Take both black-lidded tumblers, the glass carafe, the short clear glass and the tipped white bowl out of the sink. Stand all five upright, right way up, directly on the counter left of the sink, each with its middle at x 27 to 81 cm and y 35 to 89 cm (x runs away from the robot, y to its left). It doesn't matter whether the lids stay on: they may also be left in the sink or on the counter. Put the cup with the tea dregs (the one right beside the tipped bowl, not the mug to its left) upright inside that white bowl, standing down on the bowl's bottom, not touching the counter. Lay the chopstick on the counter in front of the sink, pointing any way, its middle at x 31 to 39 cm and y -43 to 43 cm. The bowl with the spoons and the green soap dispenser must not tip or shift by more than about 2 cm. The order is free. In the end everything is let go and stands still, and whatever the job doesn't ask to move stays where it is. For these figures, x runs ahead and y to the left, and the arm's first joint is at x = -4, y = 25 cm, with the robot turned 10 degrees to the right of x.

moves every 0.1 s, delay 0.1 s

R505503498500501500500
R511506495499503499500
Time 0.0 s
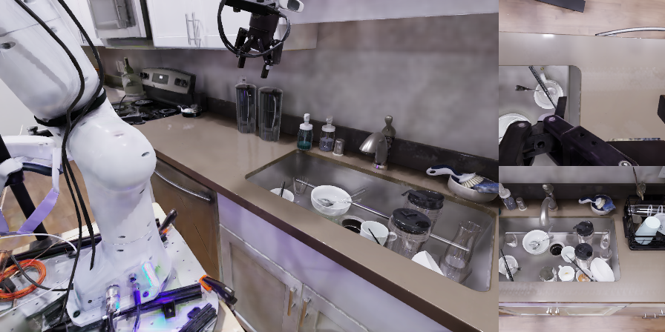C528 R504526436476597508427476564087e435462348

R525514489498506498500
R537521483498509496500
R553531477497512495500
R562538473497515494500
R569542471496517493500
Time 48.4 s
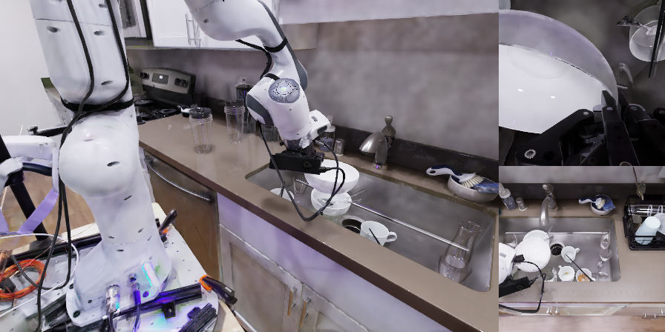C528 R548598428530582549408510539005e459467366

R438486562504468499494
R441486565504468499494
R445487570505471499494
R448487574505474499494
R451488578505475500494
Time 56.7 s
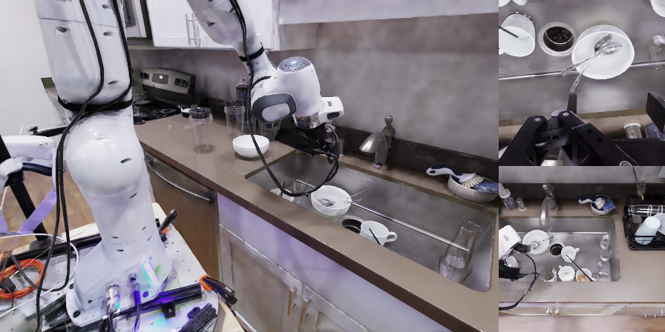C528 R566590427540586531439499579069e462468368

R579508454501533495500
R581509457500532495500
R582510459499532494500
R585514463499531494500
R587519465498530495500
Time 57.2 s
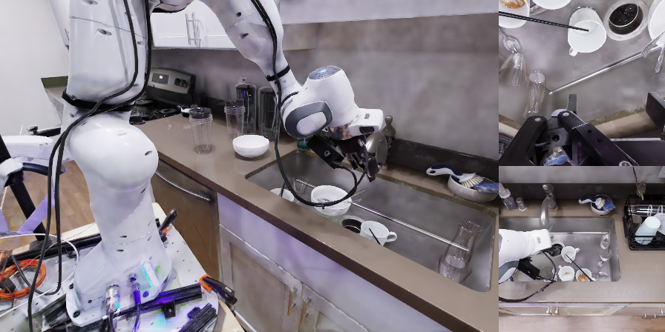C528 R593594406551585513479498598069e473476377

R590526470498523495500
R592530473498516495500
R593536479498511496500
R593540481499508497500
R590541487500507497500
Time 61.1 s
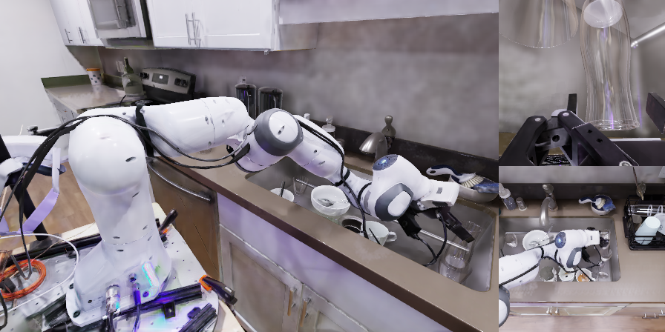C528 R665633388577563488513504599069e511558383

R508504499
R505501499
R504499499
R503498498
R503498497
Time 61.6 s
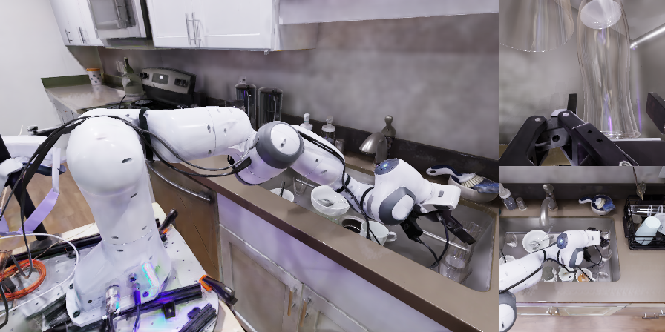C528 R667635388578562489512503599069e512563379

R502499496
R501500496
R500500498
hold
hold
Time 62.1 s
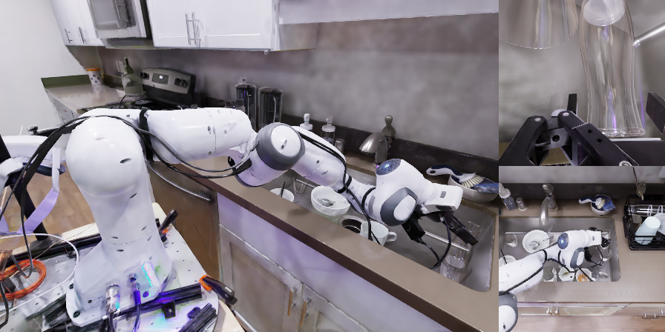C528 R668634387578562489512503599069e512564378

hold
R500500500500500500460
R500500500501500500460
R500500500501500500460
R500500500501500500460
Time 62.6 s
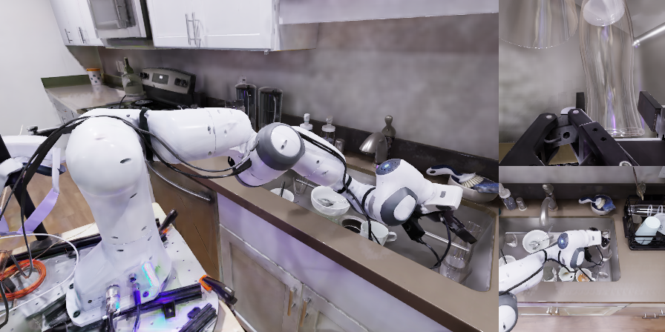C528 R668634387578562489512503599052e512564378

R500500500500500500460
R500500500500500500460
R500500500500500500460
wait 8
R498493501
R496486501
R492468502
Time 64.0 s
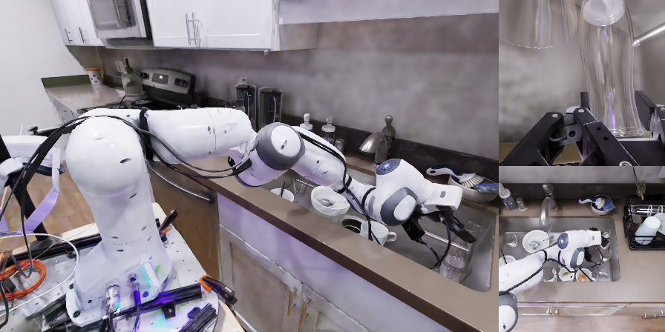C528 R668634388578562489512503599048e512562378

R488451503
R479431505
R469418507
R450420510499496505490
R432427513499491507490
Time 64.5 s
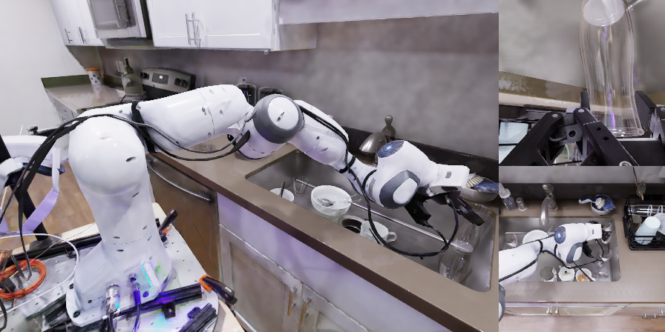C528 R668615389580559490511502599048e511545384

R411446513499485511490
R392469508497480516490
R376492501495478519490
R365509495493476521490
R357521496492475521490
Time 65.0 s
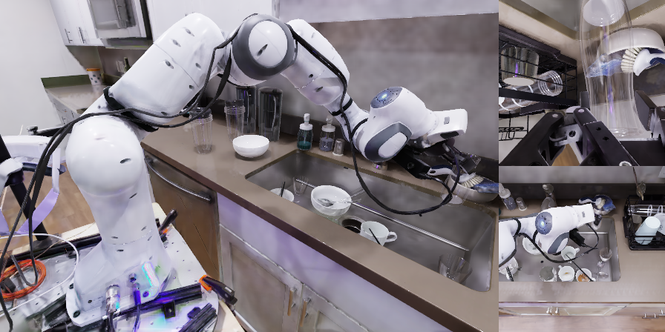C528 R653582402580559509490498599048e503506380

R354523501492474521490
R358518510492473518490
R373503517493473513490
R409491511494480508490
R421486516494481504490
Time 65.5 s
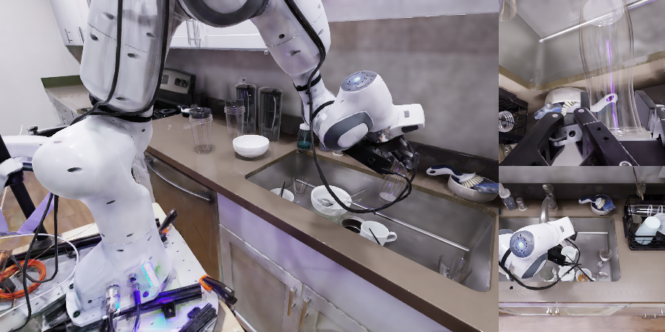C528 R613584409561574530460496592048e489481357

R424487523494480502490
R422490537495478501490
R422494544495478500490
R428498550495478500490
R434500554495478499490
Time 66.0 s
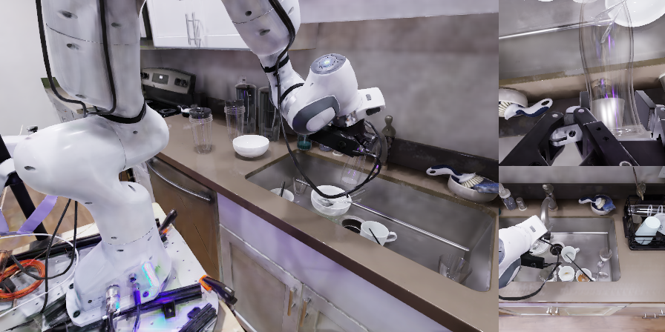C528 R587578426549575544437496578048e478473348

R443501558497480498490
R450501562499482497490
R458502567501484497490
R463502573503484496490
R469502578504485496490
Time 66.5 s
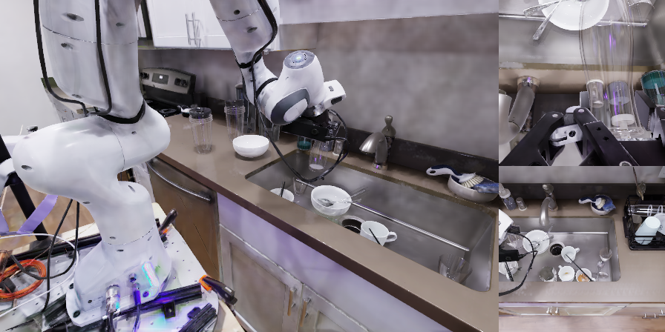C528 R565578451538575554420498560048e476472351

R475502581505485496490
R478502582506486496490
R480502583506486496490
R481503583506486496490
R481504584506486495490
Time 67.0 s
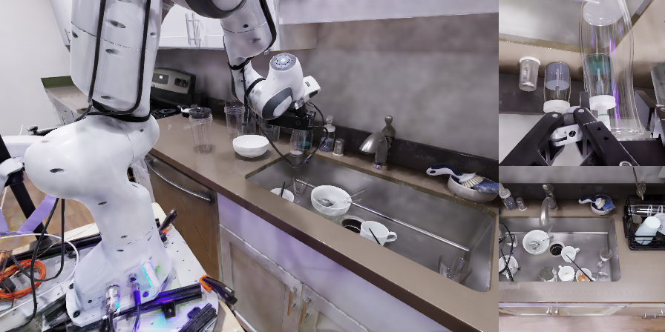C528 R551577482528571564410498543048e482477363

R484505579506486495490
R486506574506487496490
R491510562505490496490
R495513552504493497490
R498520541502496497490
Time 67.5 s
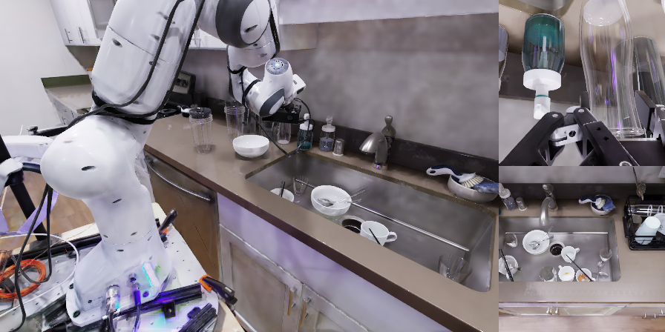C528 R541578509519567572404498527048e489485375

R499523534502498497490
R501522523501499497490
R503520515
R506517508
R508515504501501497490
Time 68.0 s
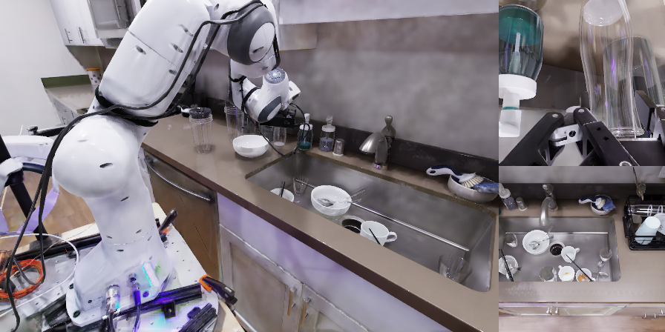C528 R538585519516566573403498524048e491492383

R507510503501501497490
R506506502501501497490
R505503502501500497490
R504501502501500497490
R504501502501500497490
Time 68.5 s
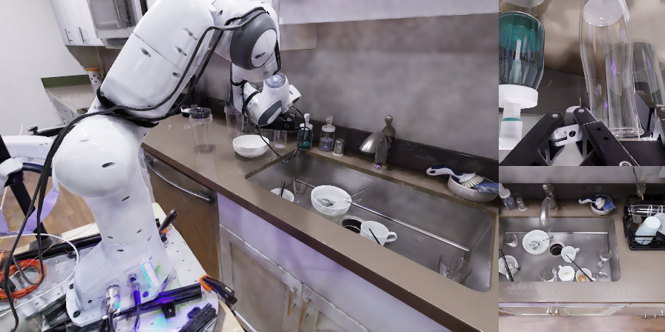C528 R539588519517566573403498524048e492494385

R504502502
R503502501
R502502501
hold
hold
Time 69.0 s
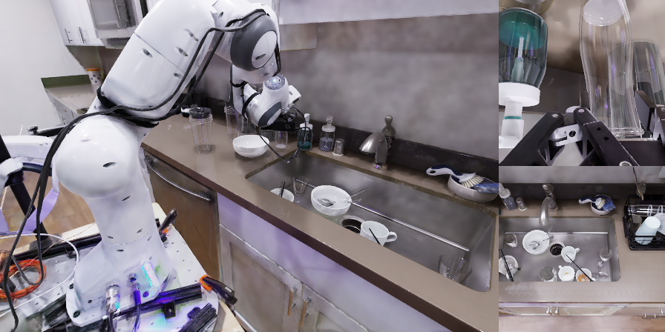C528 R540588520518565574403500524048e493495385

hold
hold
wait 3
R500500499500500500524
R500500499500500500524
R500500499500500500524
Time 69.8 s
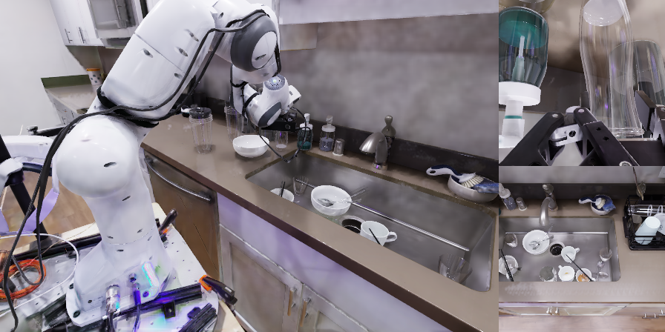C528 R540588520519565574403500524051e493495386

R499501499499500501517
R498502499499500501507
R498502499
R498502499
R498502499
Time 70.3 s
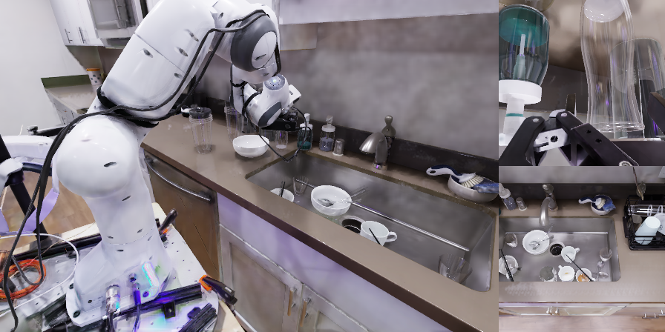C528 R540588520519564574403500525071e492495386

R498502498
R499502498
R499502498
R499502498
R498496494
R497490489
R494475477
R491462465
R492460450498501500462
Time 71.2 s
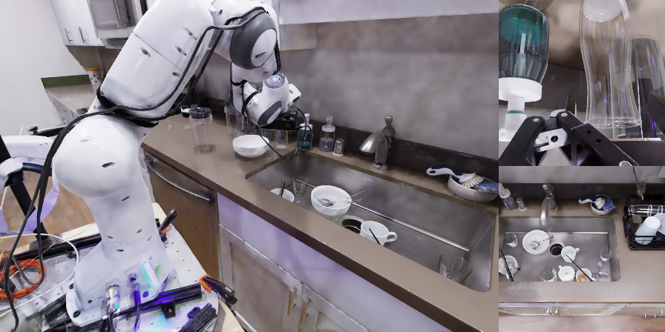C528 R540585519519564574403500525071e492493383

R493465439496502500462
R499485426493504501465
R504501419491507501476
R510514412490509502486
R512519409489510502500
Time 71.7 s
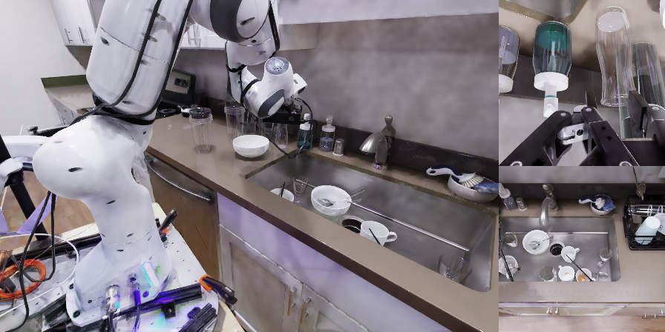C528 R542577497521567571404500529035e487482367

R514520408489511502500
R515519409489511502500
R517518411489511502500
R519517413489511501500
R526516417489511501500
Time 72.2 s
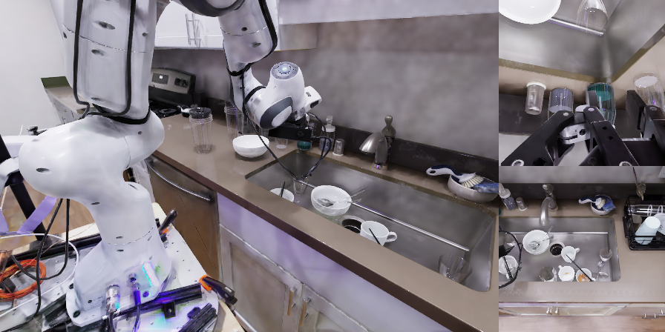C528 R551586463527577558409502541033e481475355

R532515421489511501500
R541513427490510501500
R549512431490510500500
R559510437490509500500
R566508444490508500500
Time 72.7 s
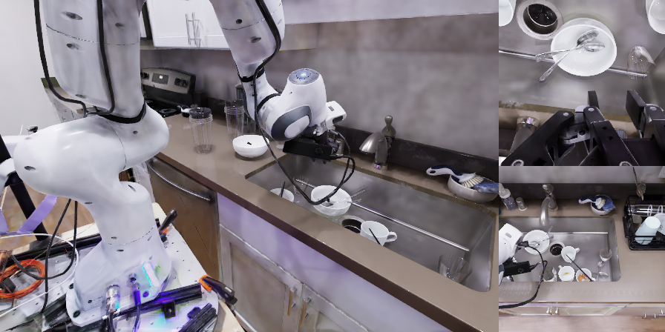C528 R565595432532585542416505554033e478473350

R572506451490508500500
R574506455491508500500
R575509458492509501500
R576514458492509502500
R578519457492509502500
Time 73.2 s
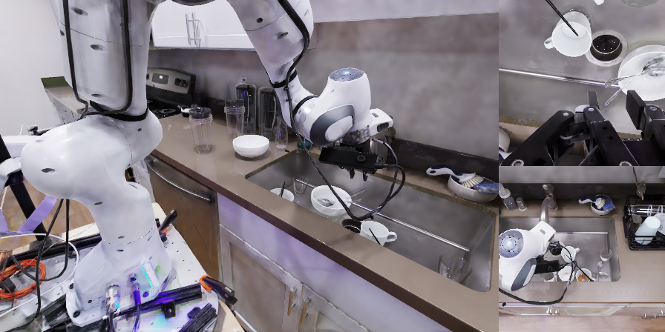C528 R590597409536590525423513562033e483476351

R580522456492509502500
R580530457492510502500
R579537457491511502500
R575550462493508501500
R572561466496505500500
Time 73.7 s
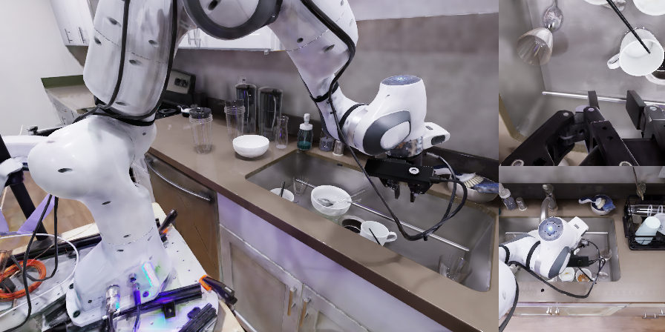C528 R616603389535593510430519569033e496488352

R563572473498503500500
R556579476
R547574481
R540565486
R532548491
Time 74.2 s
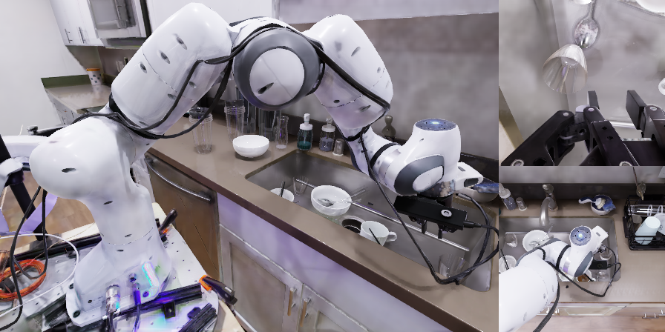C528 R633626378534594507433519572033e511509351

R526534494
R519520497
R514512498
R509507499
R506506500
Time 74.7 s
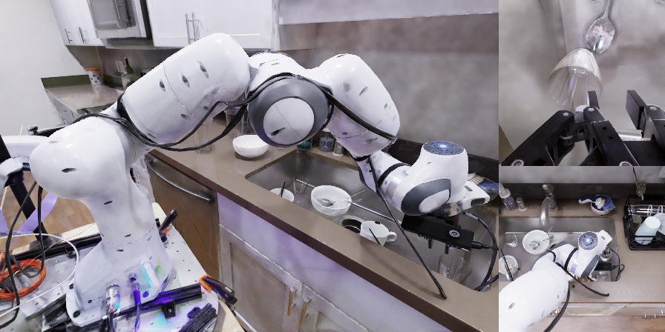C528 R639636376535593507433520572033e516522351

R504507500
R503508499
R502508499
R502506499
R501502499
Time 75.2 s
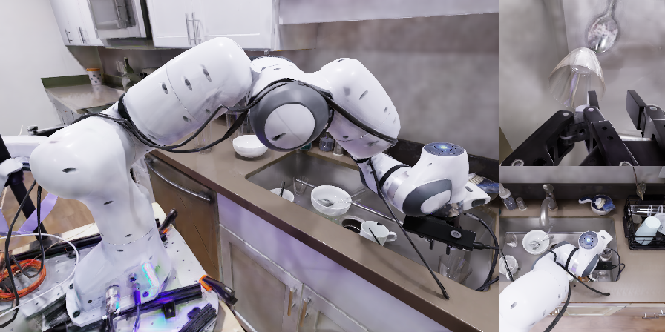C528 R640637376535593507433520571033e516523351

R501499500
R500498500
R500498500
hold
hold
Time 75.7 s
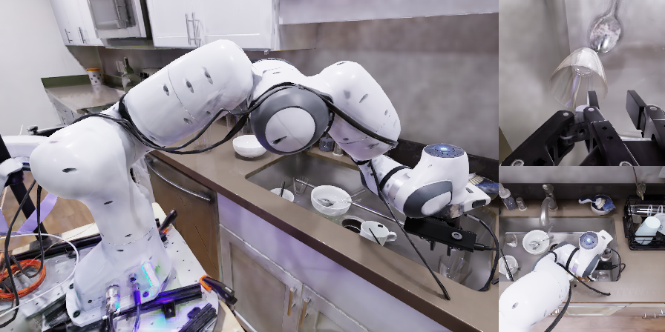C528 R641638376536593506433521571033e516524351

hold
hold
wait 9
R501505501
R504511502
R507519503501499500500
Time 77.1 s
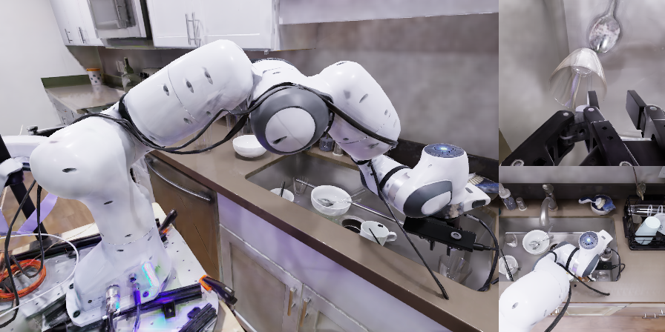C528 R641638376535593506433521571033e517525351

R511525505
R515527505
R517527504
R518526504
R518525504
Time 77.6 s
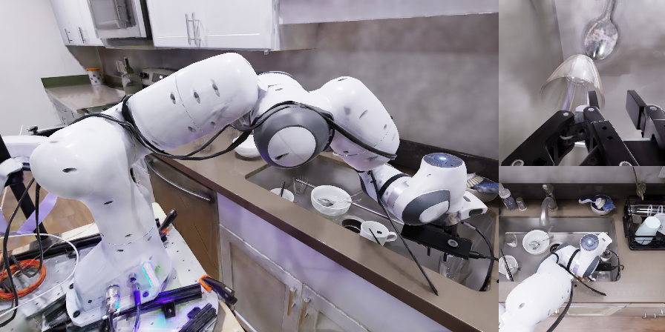C528 R642645376534594507433519572033e518531352

R517523504500498498500
R516521504500498498500
R514515503500498498500
R512509503500498498500
R510505503
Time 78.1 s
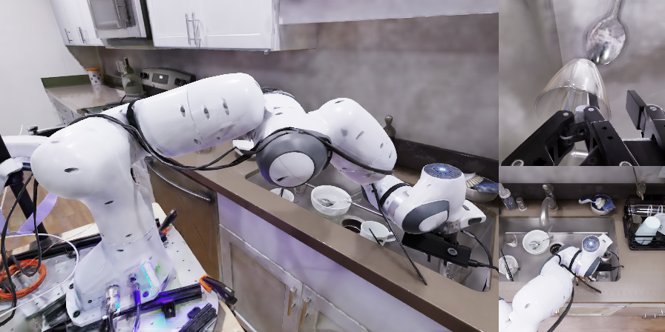C528 R644651377534594507433519572033e519540353

R508503503
R506503503500497499466
R504503503500498499466
R503503502500499500469
R501502501500500500480
